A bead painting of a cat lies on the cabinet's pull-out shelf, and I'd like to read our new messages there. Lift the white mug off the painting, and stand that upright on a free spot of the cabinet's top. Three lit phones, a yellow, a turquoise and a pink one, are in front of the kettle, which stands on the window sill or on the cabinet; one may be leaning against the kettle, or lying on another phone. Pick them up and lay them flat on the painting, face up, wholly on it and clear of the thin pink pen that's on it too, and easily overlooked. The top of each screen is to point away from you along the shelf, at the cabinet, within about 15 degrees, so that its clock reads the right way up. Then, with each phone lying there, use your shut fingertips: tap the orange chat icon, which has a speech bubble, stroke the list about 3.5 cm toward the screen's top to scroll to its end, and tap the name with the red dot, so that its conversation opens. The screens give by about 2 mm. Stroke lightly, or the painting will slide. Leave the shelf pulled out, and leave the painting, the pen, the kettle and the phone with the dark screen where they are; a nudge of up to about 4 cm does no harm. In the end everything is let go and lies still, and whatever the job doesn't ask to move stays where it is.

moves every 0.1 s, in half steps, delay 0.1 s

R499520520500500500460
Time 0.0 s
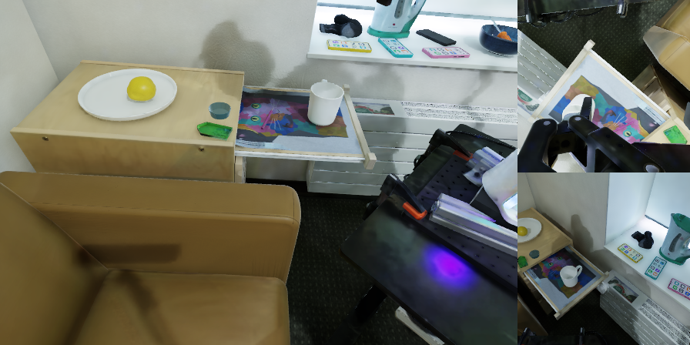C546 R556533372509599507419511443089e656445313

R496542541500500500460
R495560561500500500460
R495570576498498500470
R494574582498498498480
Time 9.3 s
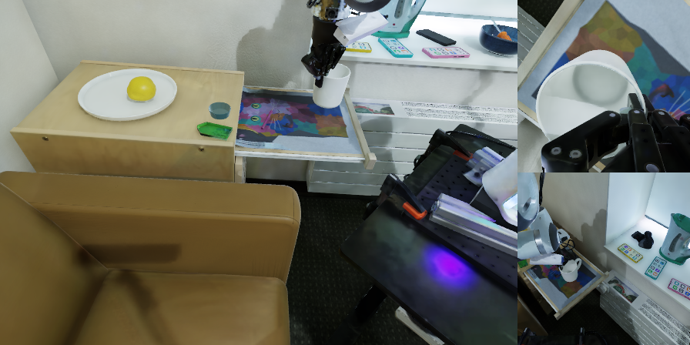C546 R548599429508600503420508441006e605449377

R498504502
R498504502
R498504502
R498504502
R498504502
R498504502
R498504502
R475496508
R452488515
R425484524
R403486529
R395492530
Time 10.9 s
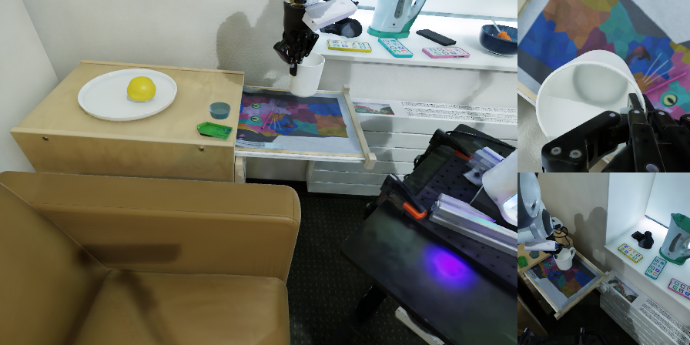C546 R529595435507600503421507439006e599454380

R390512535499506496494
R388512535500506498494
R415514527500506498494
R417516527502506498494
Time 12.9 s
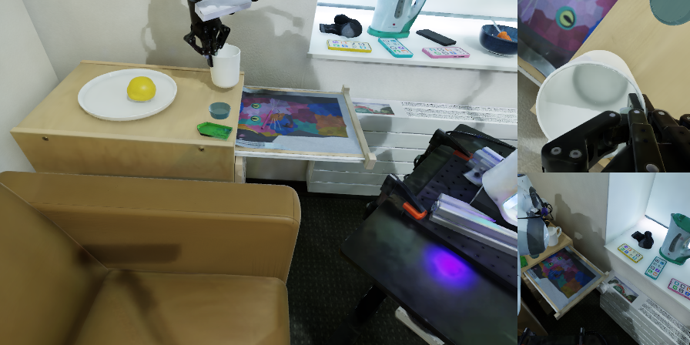C546 R474600451507600501419507441006e569501390

R485530508
R489530506
R491528505
R493522505506498497494
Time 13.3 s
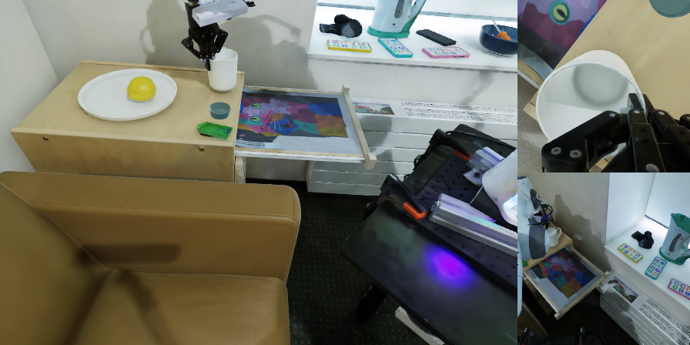C546 R472604452507600501419506442006e568507390

R494516503506498497494
R494512503506500497494
R495508505506500497494
R495508505506500497494
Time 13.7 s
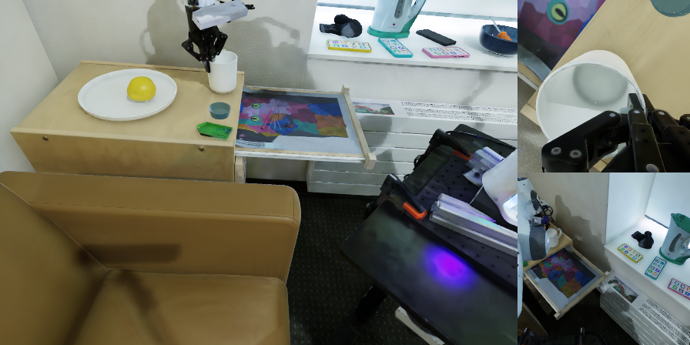C546 R472605452507600501419506442006e567508390

R494510503506500497494
R494510501
R496508499
R498506500
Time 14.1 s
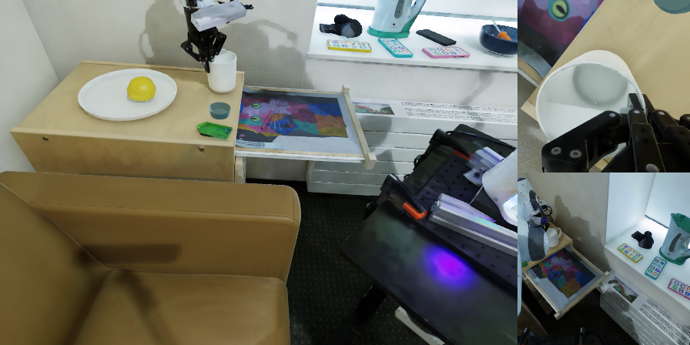C546 R472605452508600503420508441006e567509389

R500506502
R502506502
R502506502
R502506502
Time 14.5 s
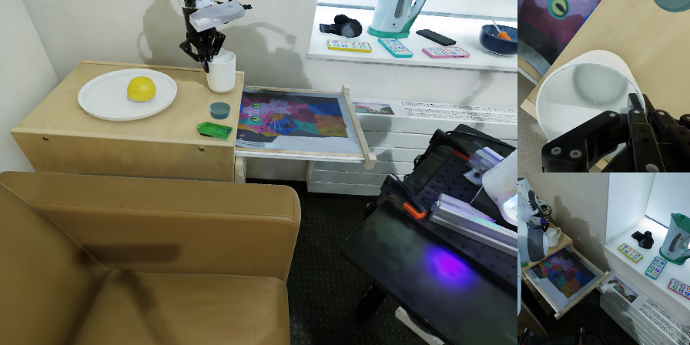C546 R471605452508600504420509441006e566510389

R502506500
R502506500
R504506499
R504506499
R504506499
R504504499500500500530
R502502500500500500530
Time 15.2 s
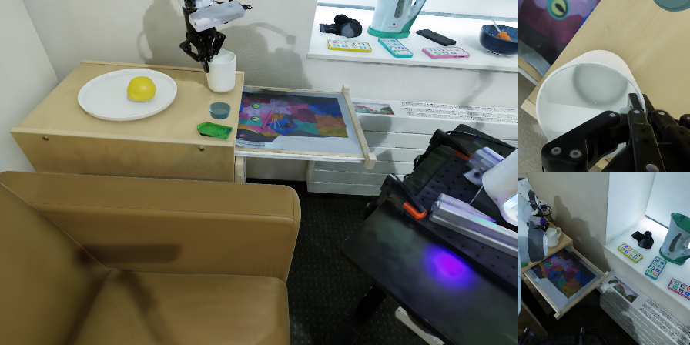C546 R471605452508600503419509442007e566511389

R502502500500500500528
R498496500500498500518
R496490499500498502509
R494486499
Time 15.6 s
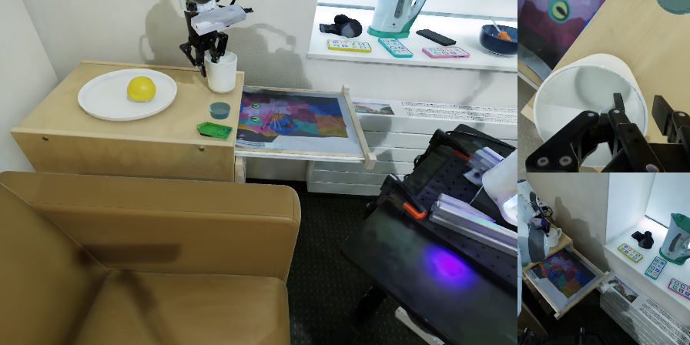C546 R472607452509600503419509442036e566511389

R492456501
R492428501
R518418509
R549420515498500500500
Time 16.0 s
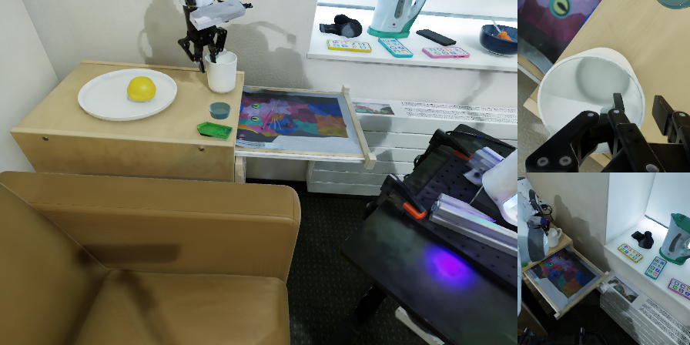C546 R471603454507600504419508442036e567509389

R571436515
R588458521496502499540
R598474519496502499540
R602486517496502501540
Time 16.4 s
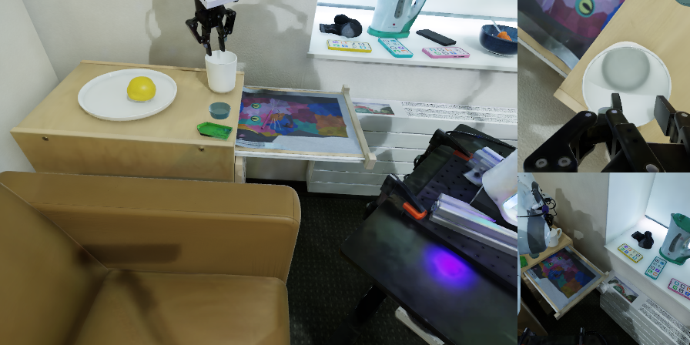C546 R478594459508600505417509445044e571498391

R583490503496500501539
R583490503496500501530
R586488505496500501520
R593486512496502503510
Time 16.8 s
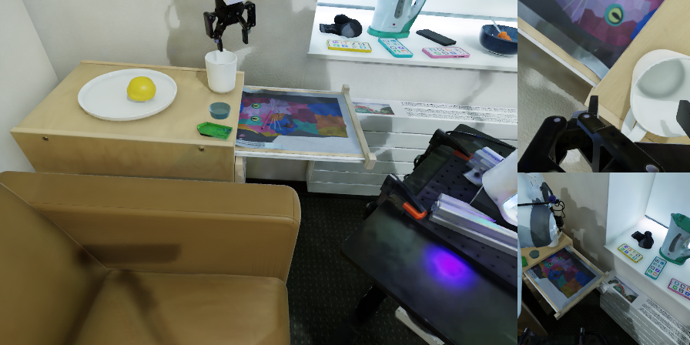C546 R490594464508600504415509448083e577489394

R580486508
R583488512498500502500
R587488511498500502500
R593490514498502502500
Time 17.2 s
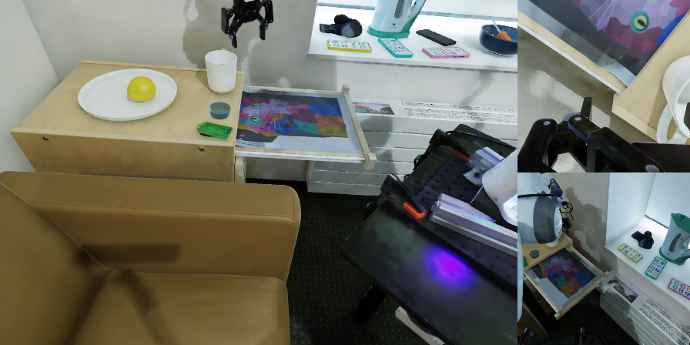C546 R501593469508600503413508451088e583482396

R576490509
R579490512498500502500
R581490514498500502500
R590490517499502504500
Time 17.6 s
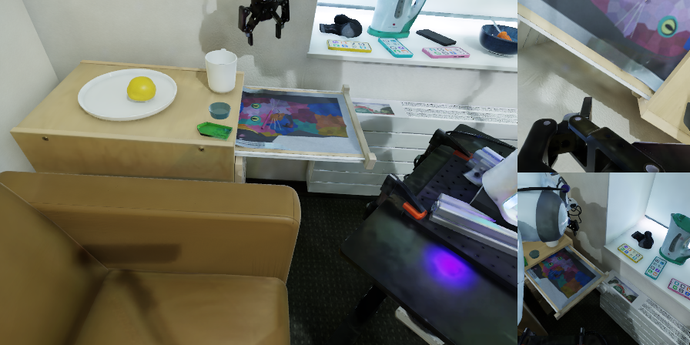C546 R513593473507600502411508455088e588477397

R573490511
R577490512499500504500
R579490514498500502500
R586490517498502502500
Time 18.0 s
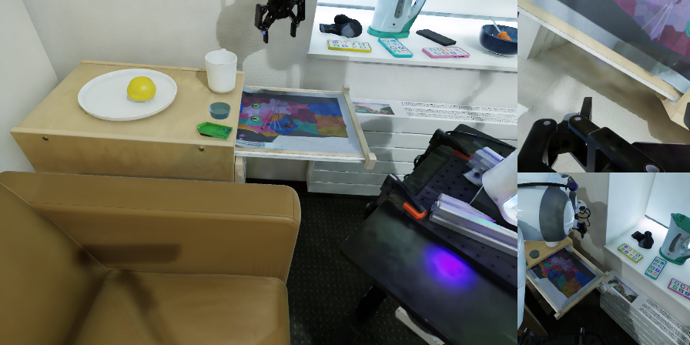C546 R524593478507600502409507458088e593474398

R571490511
R573492513499500504500
R575492515499500504500
R584492519499502504500
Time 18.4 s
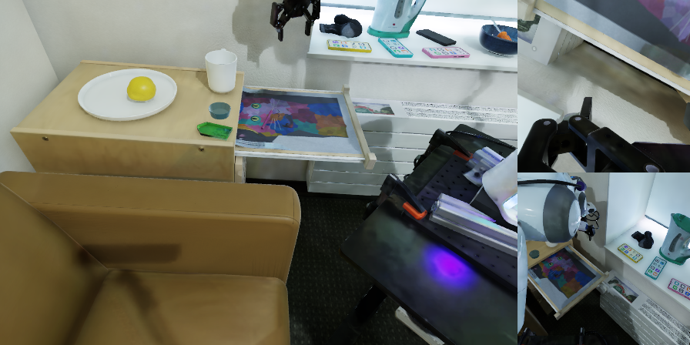C546 R535593483507600501408506462088e597471399

R569492514
R571492513501500504500
R571492515501500504500
R580492518501500504500
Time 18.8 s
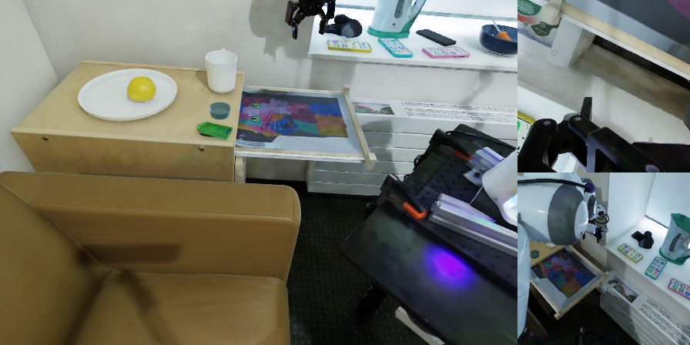C546 R547594488506600501406506465088e602470400

R567492512
R569492516499500504500
R583492530501504504500
R595494536501504506500
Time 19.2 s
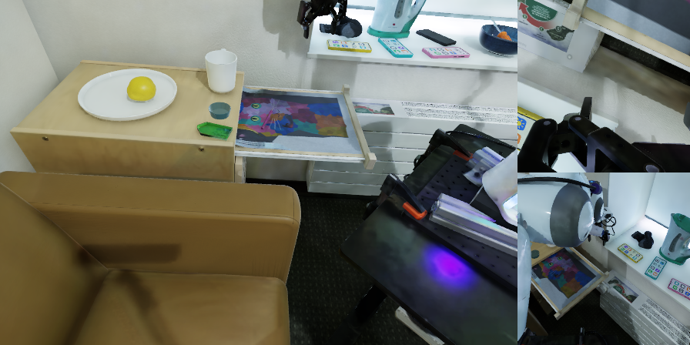C546 R556594491506600500405505468088e605468401

R572494523
R568496518499500504500
R568494518499500504500
R574496521499502504500
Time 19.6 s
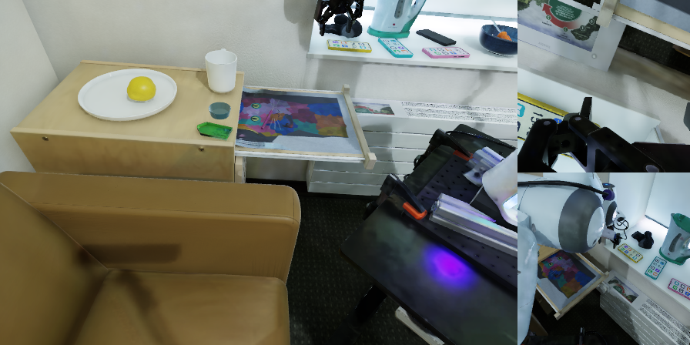C546 R569594497505600500404504472088e610468403

R561494517
R566496520501500504500
R566496522501500504500
R575498529501502504500
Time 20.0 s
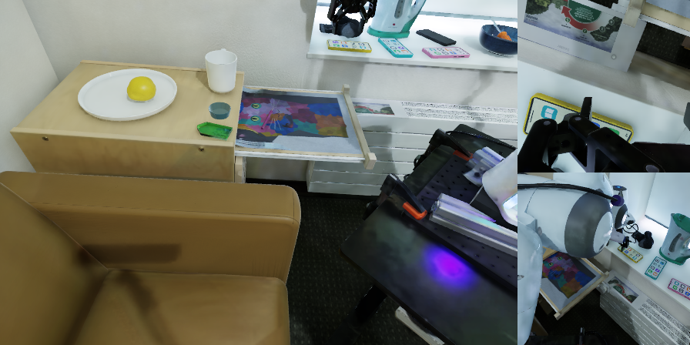C546 R580594501504600499403504476088e614468404

R560498523
R561498527501500504500
R564500533501500504500
R571502538501502504500
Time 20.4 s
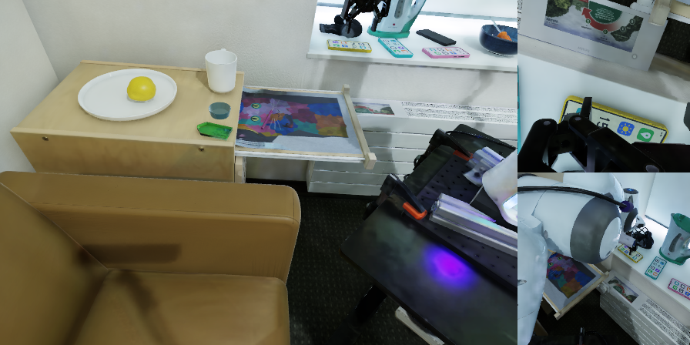C546 R592594504503600499402503480088e618469405

R558504534
R560508535499500504500
R562510537499500504500
R571512540496502503500
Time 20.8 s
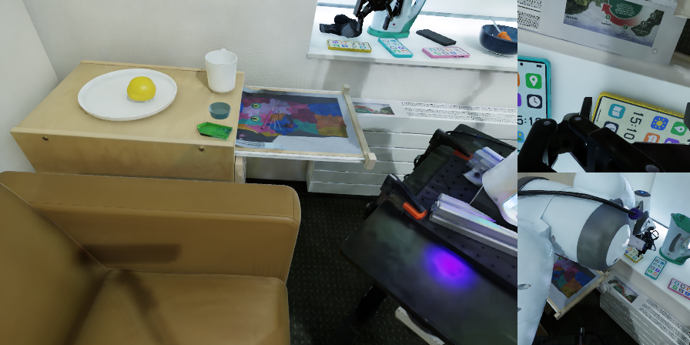C546 R603594509503600500401503484088e622470407

R558510534
R562510533496500503500
R564510535496502503500
R573510537494502503500
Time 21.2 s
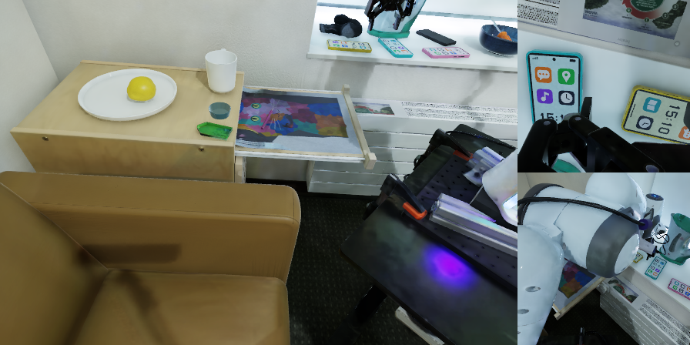C546 R613595514502600500401502488088e625472409

R559508529494500503500
R562510533495500505500
R560512533
R558512534496500503500
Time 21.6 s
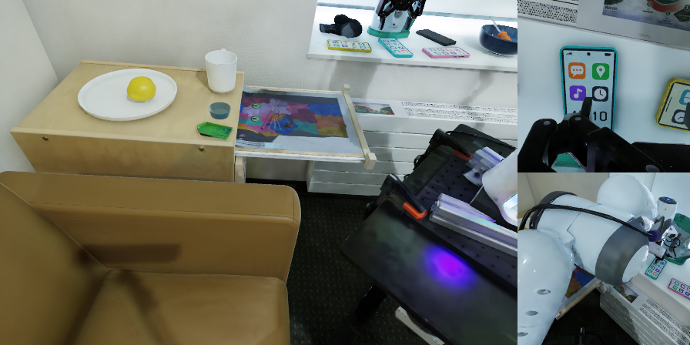C546 R624596519502600500400502491088e629476412

R553512530
R538510523
R527510520496496503500
R523510517495496505500
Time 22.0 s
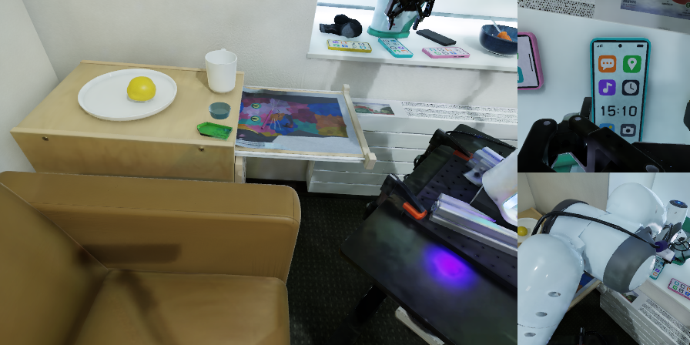C546 R633597522502600500400502494088e632480414

R521510515495494505500
R518508513496494503500
R516508512496494503500
R514508510496494503500
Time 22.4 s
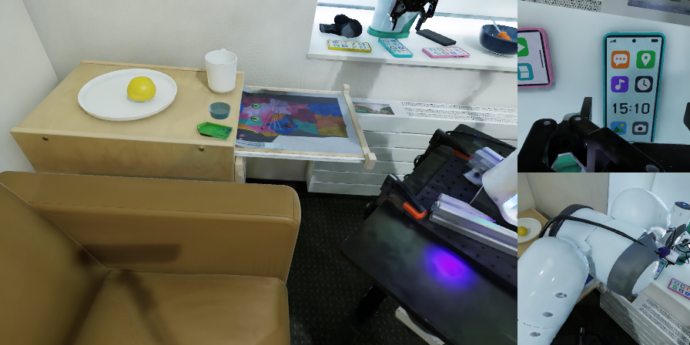C546 R637598524501600499400501494088e634482415

R514508510496494503500
R516508510496494503500
R511506506496494503500
R505504503496494503500
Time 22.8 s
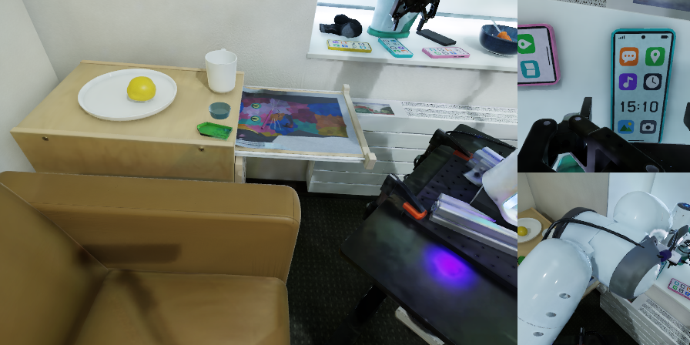C546 R639599526501600499400501494088e635484416

R500502502496494503500
R498502500496494503500
R498502500496494503500
R489522510494494503500
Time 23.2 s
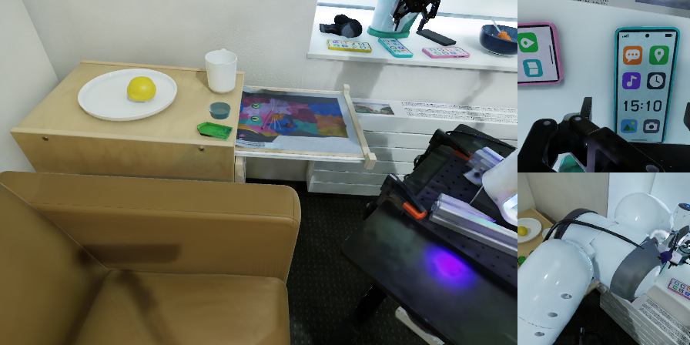C546 R639599526501600499400501494088e635485417

R483542519494496503500
R483542521
R483550521
R485548519
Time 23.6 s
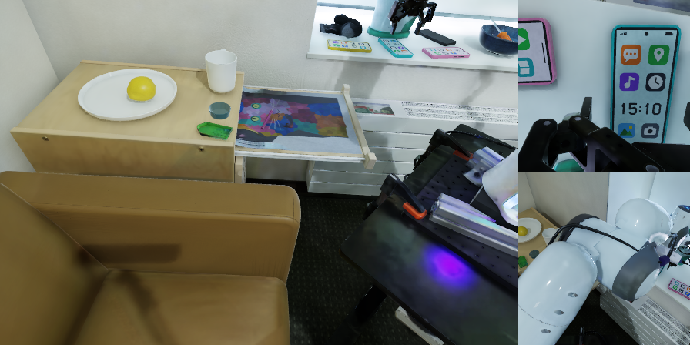C546 R638603527500600497400500493088e635490418

R486544516
R490538512
R491532509
R493526507
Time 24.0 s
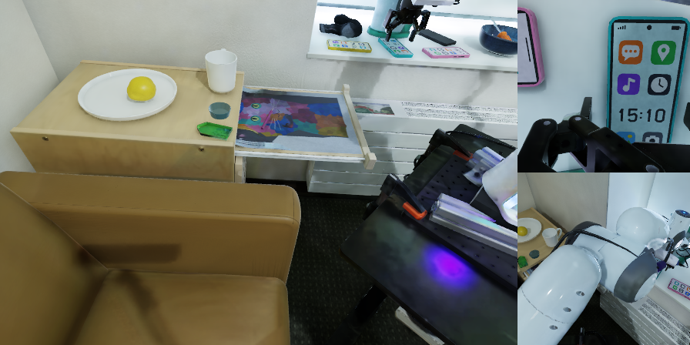C546 R637610528500600496400500492088e634496420

R495516507
R495514507
R495514507
R495518507
